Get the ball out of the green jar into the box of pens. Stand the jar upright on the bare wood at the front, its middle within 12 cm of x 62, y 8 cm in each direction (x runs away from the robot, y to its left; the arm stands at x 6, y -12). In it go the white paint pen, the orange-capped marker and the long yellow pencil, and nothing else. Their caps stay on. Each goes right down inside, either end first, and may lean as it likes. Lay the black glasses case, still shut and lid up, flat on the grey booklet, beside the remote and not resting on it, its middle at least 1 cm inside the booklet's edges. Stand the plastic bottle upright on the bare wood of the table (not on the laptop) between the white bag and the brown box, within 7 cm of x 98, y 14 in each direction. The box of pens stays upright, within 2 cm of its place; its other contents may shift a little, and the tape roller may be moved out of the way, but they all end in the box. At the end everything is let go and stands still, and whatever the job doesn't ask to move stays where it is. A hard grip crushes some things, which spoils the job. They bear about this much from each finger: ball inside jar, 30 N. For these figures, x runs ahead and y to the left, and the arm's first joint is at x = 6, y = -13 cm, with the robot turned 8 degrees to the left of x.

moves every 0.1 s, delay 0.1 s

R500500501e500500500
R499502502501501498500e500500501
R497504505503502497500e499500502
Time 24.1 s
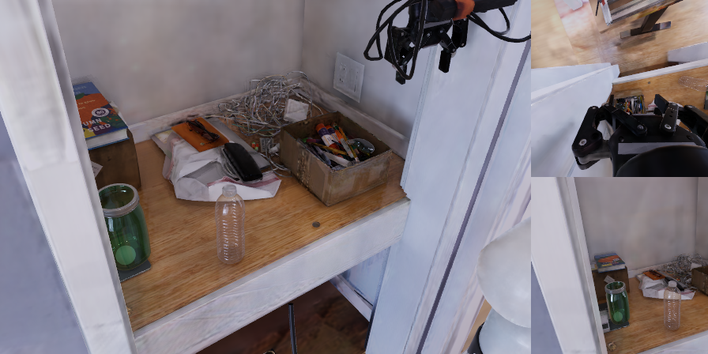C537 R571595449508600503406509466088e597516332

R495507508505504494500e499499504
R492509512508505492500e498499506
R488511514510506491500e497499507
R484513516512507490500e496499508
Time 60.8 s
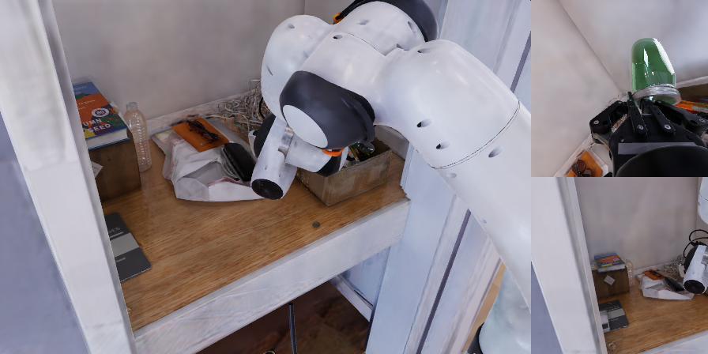C537 R525640523529495596580557479014e528557383

R513474502477500522490
R510476498477500521490
R506477496477499520490
R504478495477499520490
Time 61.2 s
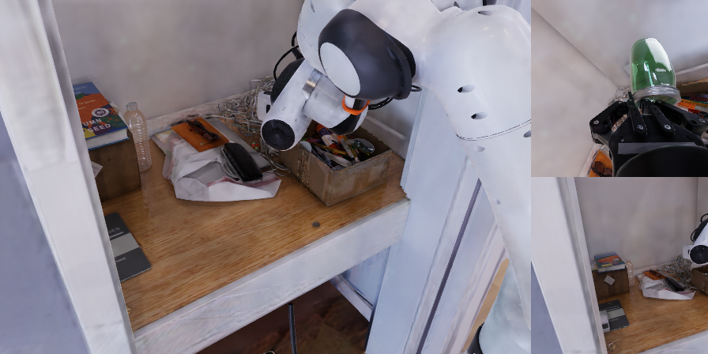C537 R530633527527520594565568466014e540544385

R500478494478500520490
R496477494479500521490
R488476491482501522490
R482476488484502523490
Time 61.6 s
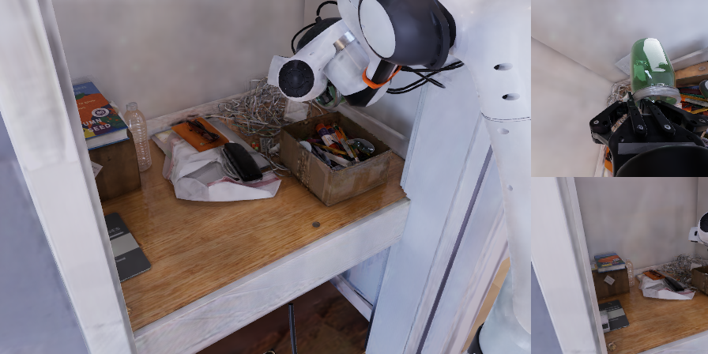C537 R534628527523544587548572450014e551536385

R474477478489505523490
R469479469492508523490
R466482459494510523490
R466483453495513523490
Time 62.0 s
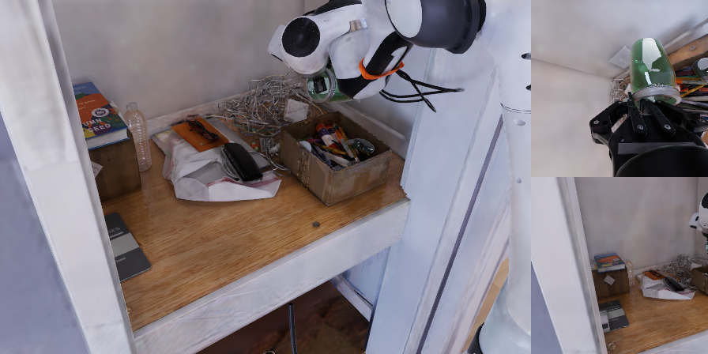C537 R530623524518557580526576440014e558531383

R469482450496515523490
R471481449497516523490
R471480448497517523490
R472480449497517524490
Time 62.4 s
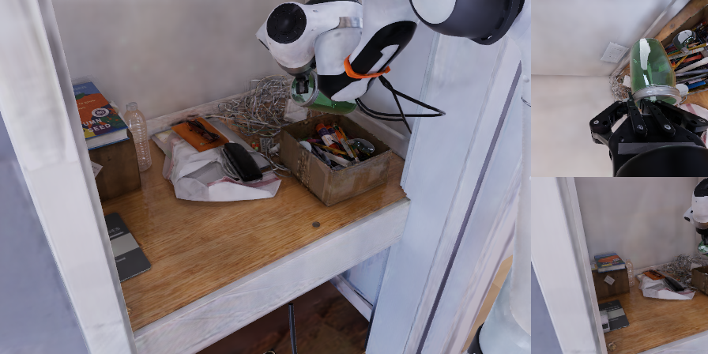C537 R523620513517562576500577437014e561527377

R473482449497517524490
R474484449498517524490
R476488449497518524490
R477492449497518524490
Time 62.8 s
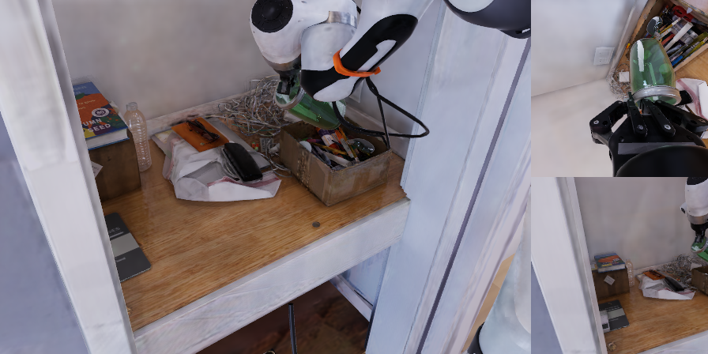C537 R516617502517567573472574439014e565523371

R479497449497517524490
R481501449497517524490
R485507449497517524490
R487510449497518524490
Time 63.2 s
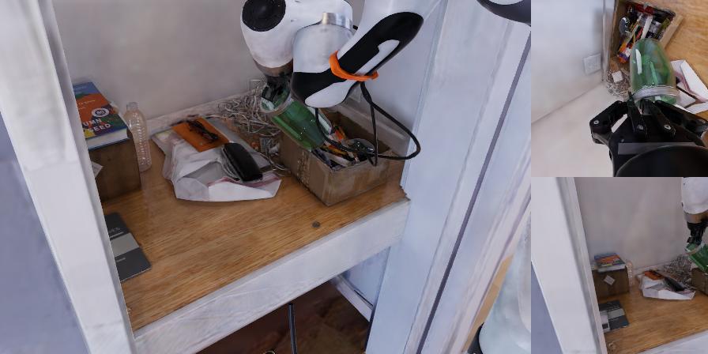C537 R511618490514571569446564446014e568520366

R488513448497518524490
R488514448498518524490
R488514448498517524490
R487513449499517524490
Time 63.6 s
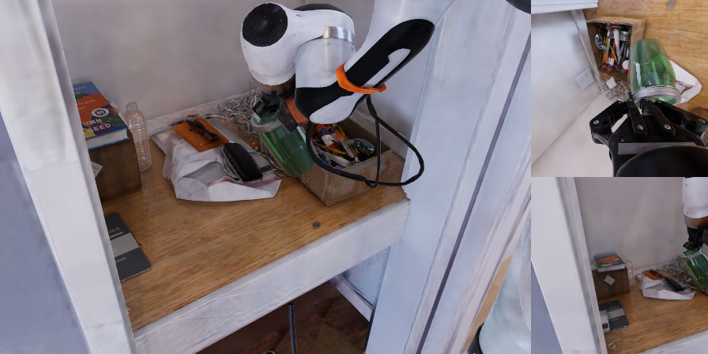C537 R510625478512575566424549458014e571519363

R487512450499516525490
R486512451499516525490
R485513452499515526490
R485514452499515526490
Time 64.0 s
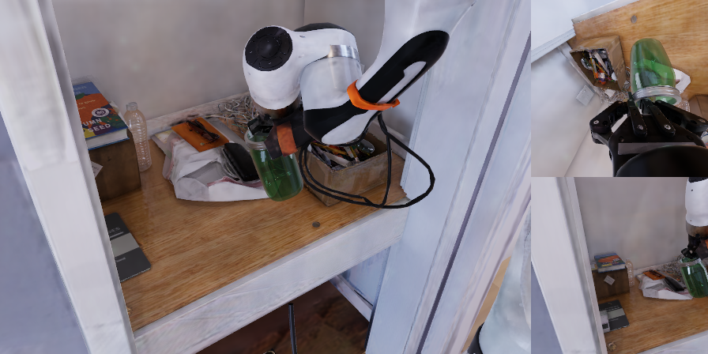C537 R508632466509577564409531474014e573518360

R486519458499513524490
R487522465498511520490
R488521472498509517490
R488519481499506513490
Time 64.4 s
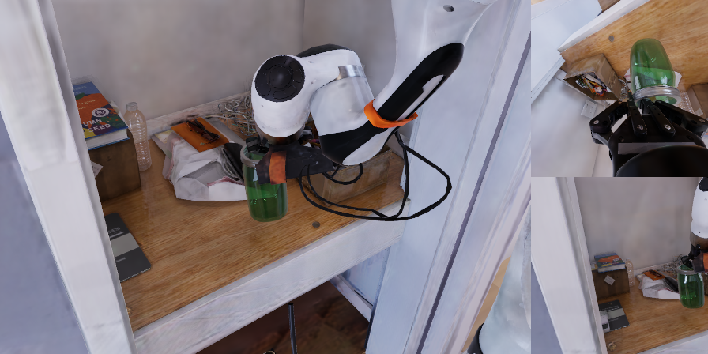C537 R507640455503578563402513489014e574517360

R487518488499503510490
R487516492499501507490
R487514495498500506490
R487510496498500505490
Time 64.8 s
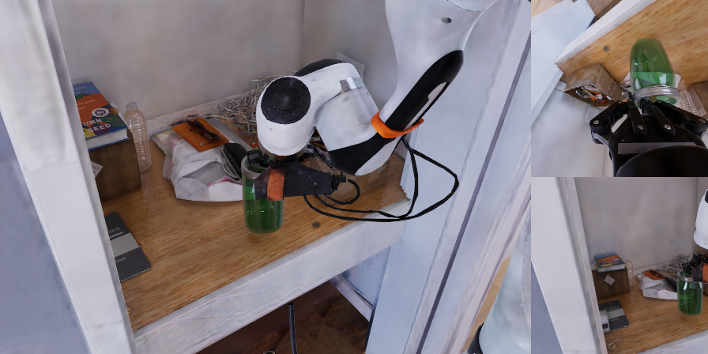C537 R508646452502578563400507494014e572518361

R486506498499499505490
R486504499499499505490
R485504500499499505490
R485505500499498505490
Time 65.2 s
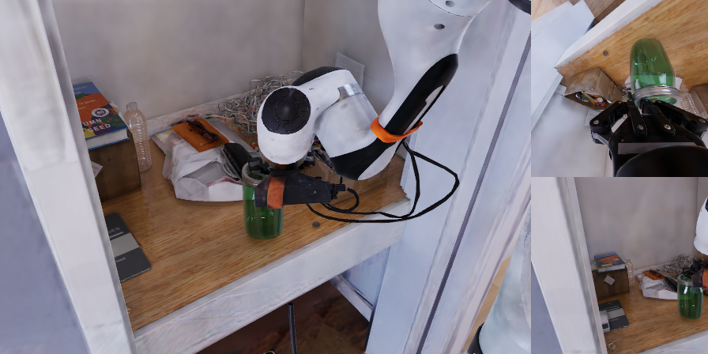C537 R508650451502578563400506495014e570519362

R485504500499498505490
R486502500499498504490
R486499500499499504490
R486497500499499504490
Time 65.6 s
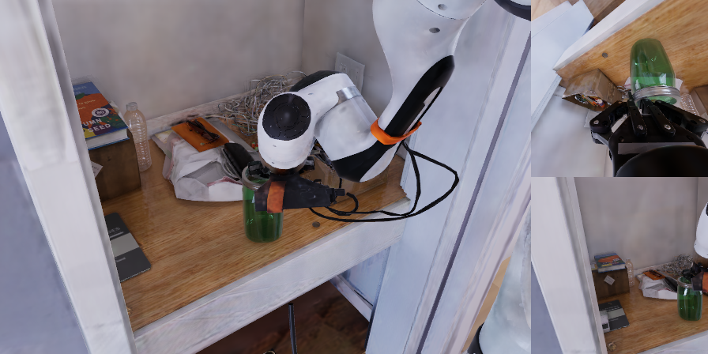C537 R508652452501578563400506495014e568519363

R486497500499499504490
R486497499499498504490
R488497499499498504490
R492498500
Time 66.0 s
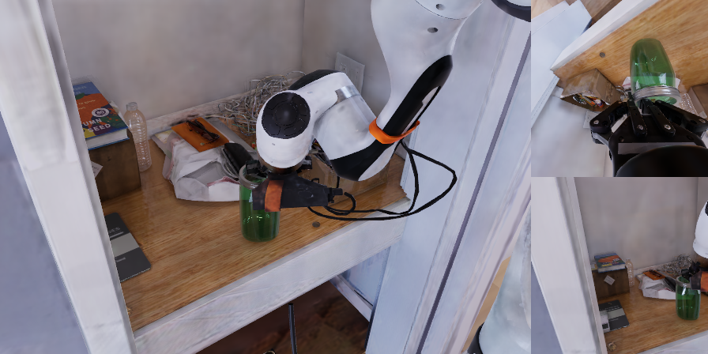C537 R506651452499578563400504494014e568520363

R496499500
hold
hold
hold
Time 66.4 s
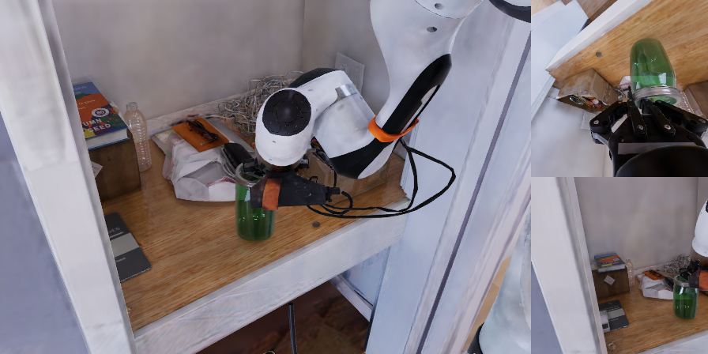C537 R504651452497578562400502493014e567520363

hold
R500500499500500500516
R500500499500500500516
R500500500500500500516
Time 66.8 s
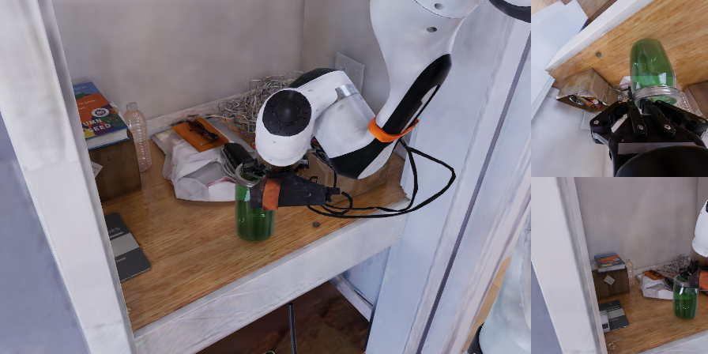C537 R504651452497578562400502493018e567520363

R502501499500501499509
R504503498
R504503497
R504503497
R504503497
R504503497
R504503497
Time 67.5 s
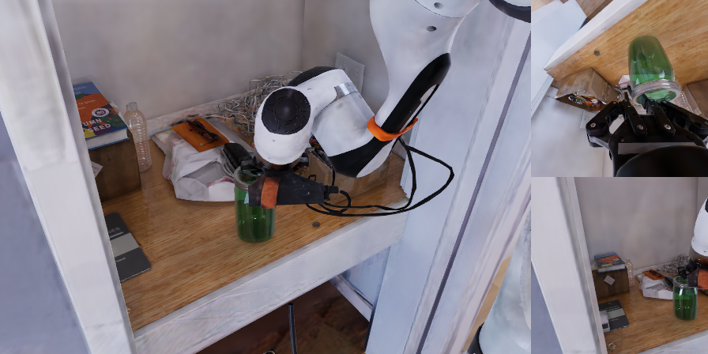C537 R503650452497578563400501493031e567520363

R503502498
R502494498
R501487497
R501476496
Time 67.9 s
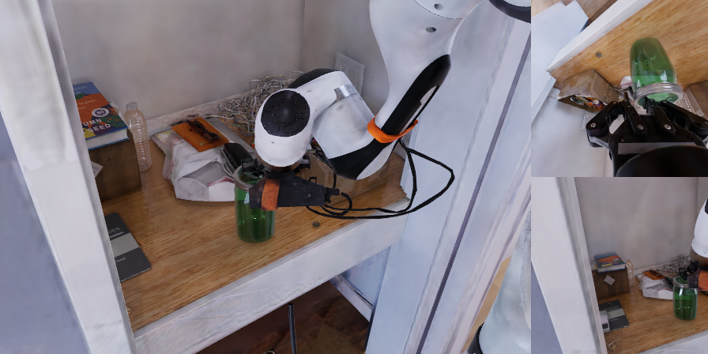C537 R504651452498578562400502495031e568520363

R503466496499498499500
R513465506496495499500
R523468516493492498500
R529475523492491498500
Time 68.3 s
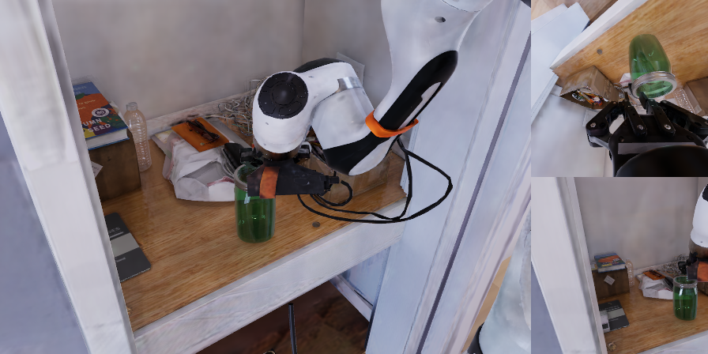C537 R505644452499580560400503494031e572518361

R532483528490489498500
R532489530489488499500
R530492531489488499500
R529496533489487499500
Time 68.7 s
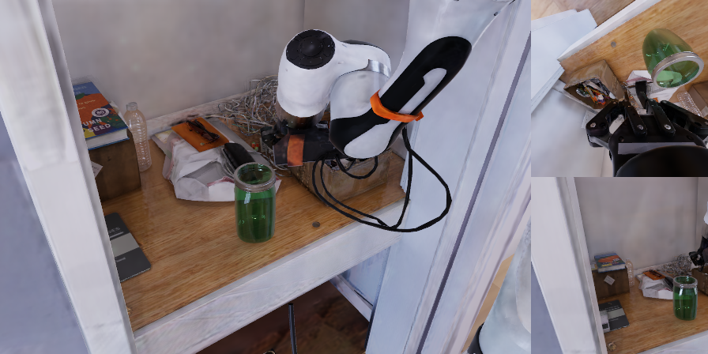C537 R515640461498586551401505487031e578517361

R529500535490487499500
R527503536490487499500
R528507541491487498500
R528508545492487497500
